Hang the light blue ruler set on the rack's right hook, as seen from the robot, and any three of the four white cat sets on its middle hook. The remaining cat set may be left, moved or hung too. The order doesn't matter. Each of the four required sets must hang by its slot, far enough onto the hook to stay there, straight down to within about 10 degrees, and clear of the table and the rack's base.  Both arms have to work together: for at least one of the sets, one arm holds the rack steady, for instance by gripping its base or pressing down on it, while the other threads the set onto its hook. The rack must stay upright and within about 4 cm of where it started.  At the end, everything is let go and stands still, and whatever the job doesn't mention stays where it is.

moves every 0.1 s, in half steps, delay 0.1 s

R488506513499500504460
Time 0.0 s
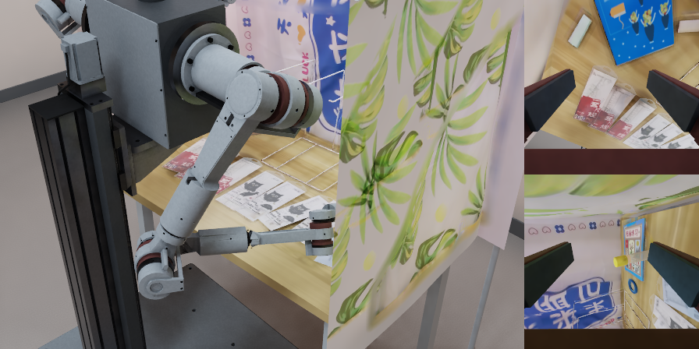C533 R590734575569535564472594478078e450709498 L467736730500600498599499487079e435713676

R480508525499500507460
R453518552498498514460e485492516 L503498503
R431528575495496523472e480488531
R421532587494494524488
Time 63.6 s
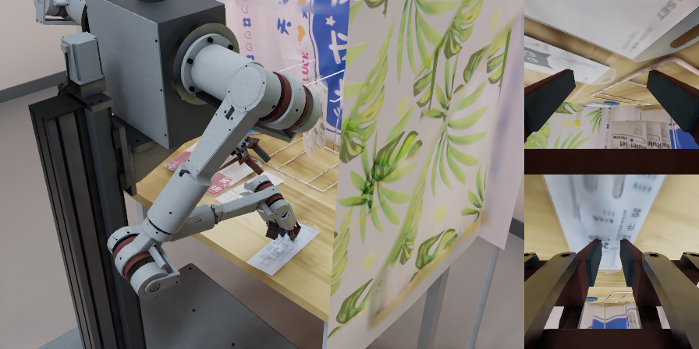C533 R519774591523584550413495549021e440698488 L507775672571566474526509596079e379731644

R434504489499510501500
R436504490500510503500
R436504487500510503500
R436504487499510504500
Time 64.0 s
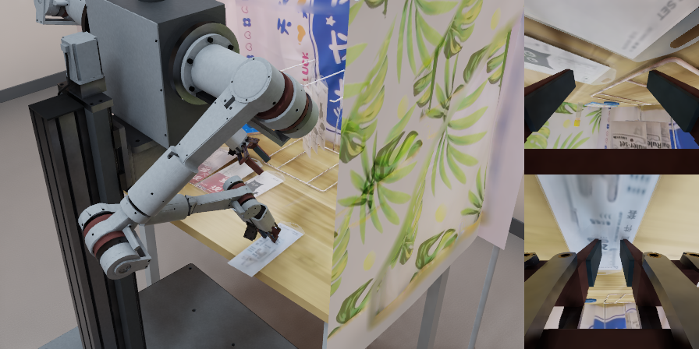C533 R507774589527584548417495555021e429683488 L507775672571566474526509596079e379731644

R437504489499508504500e452416523
R441502490499508501500e456416528
R456504489499508501500
R470502494
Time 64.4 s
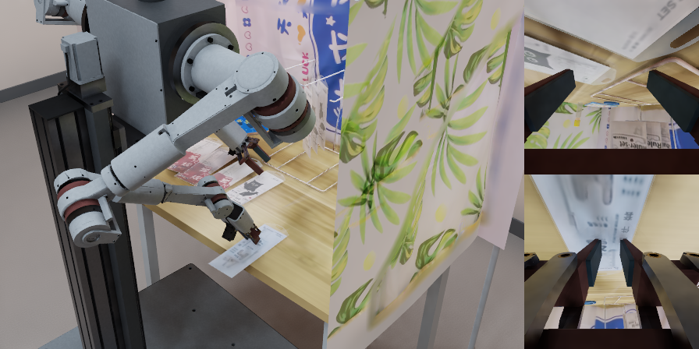C533 R496774588529584546421494561021e420668491 L507775672571566474526509596079e379731644

R486502495
R494502497e495490509
Re496492510
R497502497
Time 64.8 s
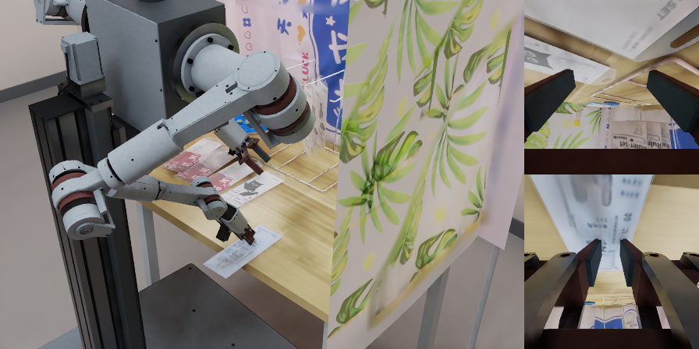C533 R493774587529584546421494561021e419664491 L507775672571566474526509596079e379731644

hold
hold
R499490499499502501522
R499480499500502500522
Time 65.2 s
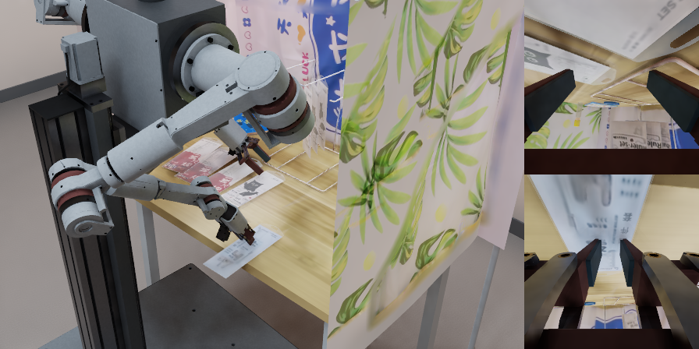C533 R493774587529584545421494561025e419665491 L507775672571566474526509596079e379731644

R526476483500484500515
R551476468500466500500
R568482461503460503500
R563490457505462510500
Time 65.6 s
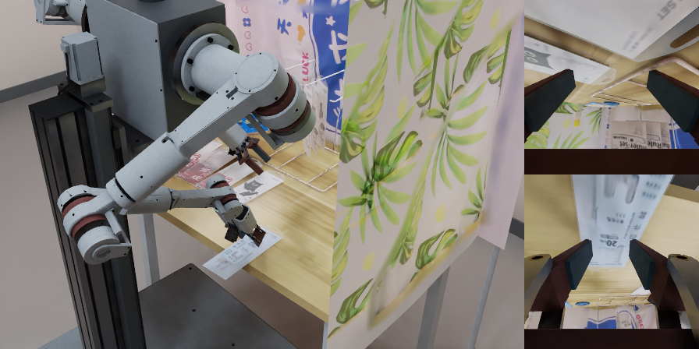C533 R497770582519585549413491549043e426674480 L507775672571566474526509596079e379731644

R526490472510486522500
R482490487510510536500e514518499
R453490495509522546500e476488529
R446492497509528549500
